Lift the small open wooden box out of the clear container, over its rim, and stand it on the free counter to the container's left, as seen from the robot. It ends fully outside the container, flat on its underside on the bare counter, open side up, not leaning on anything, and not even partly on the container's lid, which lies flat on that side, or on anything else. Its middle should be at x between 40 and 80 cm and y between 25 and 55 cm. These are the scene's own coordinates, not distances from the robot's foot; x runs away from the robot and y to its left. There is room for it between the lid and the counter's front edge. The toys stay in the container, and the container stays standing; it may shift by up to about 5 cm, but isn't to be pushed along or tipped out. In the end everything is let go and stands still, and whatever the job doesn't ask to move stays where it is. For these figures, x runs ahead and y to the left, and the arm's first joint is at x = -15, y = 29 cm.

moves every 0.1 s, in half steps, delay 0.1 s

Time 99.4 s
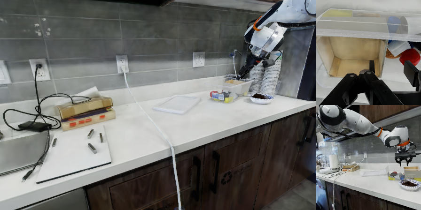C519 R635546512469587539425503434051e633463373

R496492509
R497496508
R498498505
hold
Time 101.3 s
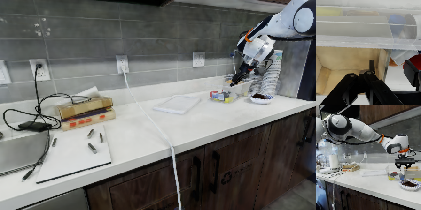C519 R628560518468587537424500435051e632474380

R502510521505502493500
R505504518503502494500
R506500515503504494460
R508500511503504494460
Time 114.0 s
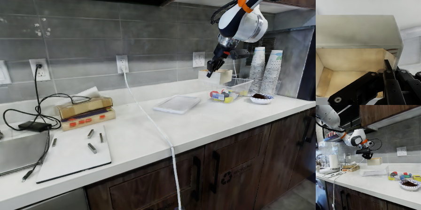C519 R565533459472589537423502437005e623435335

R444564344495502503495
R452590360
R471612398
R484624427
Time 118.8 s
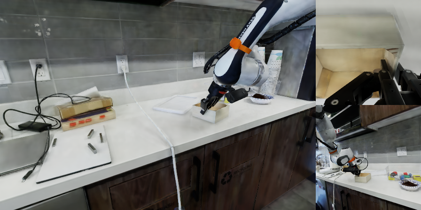C519 R552572429471589534422499437021e615440341

hold
hold
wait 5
R503490494500500500522
R506480490500500500522
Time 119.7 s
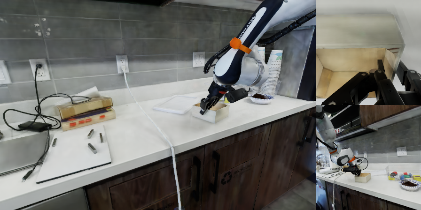C519 R552572429471589534422499437028e615440341

R516450478500500500540
R525422466500500500531
R534394453500500500539
R539376441498500501529
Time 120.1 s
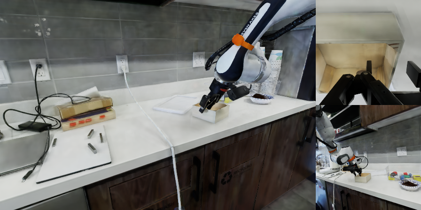C519 R553570429471589535423499437059e616439339

R537386440498502501520
R534404444498504501510
R527440457
R517468468
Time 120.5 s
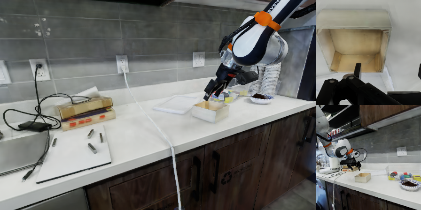C519 R558553424471589535423500436088e627432325

R509488477
R503496485
R502498490
R500496491
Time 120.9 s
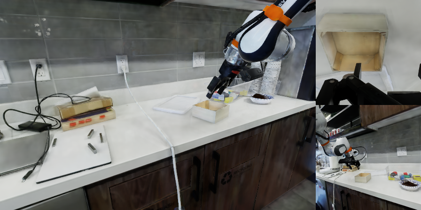C519 R559551421471589534423500436088e630430322

R501494493
R501494493
R500494496
R501496497
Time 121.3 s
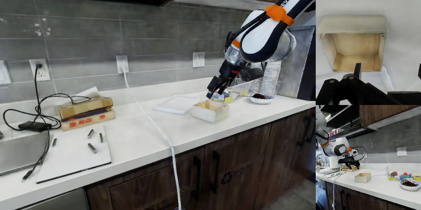C519 R559550421472589535422500437088e631430321

hold
hold
hold
hold
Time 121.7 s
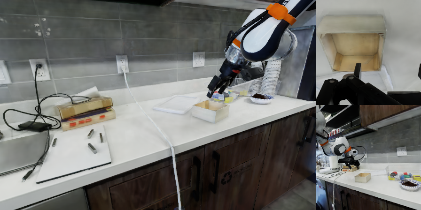C519 R559550420471589535422499437088e631430321

hold
hold
hold
hold
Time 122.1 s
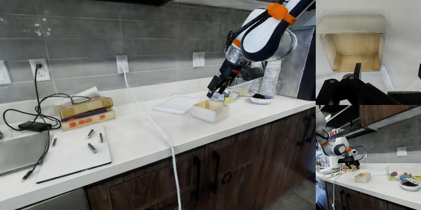C519 R559550420472589535422499437088e631430321

hold
hold
hold
hold
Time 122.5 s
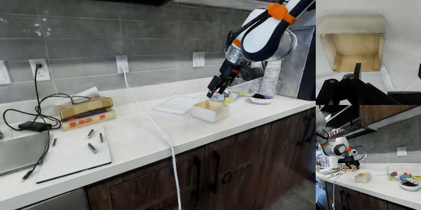C519 R559550420472589535422499437088e631430321

hold
hold
hold
hold
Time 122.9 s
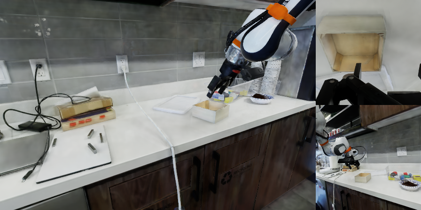C519 R559550420472589535422499437088e631430321

done
